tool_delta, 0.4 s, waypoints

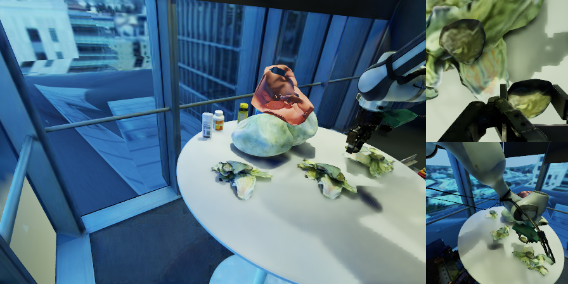R 558 380 679, -1 100 2, -87 0 -50, 54. Camera 444, 2 48 88, 100 -5 0

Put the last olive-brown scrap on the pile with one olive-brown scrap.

R526426489501503543499
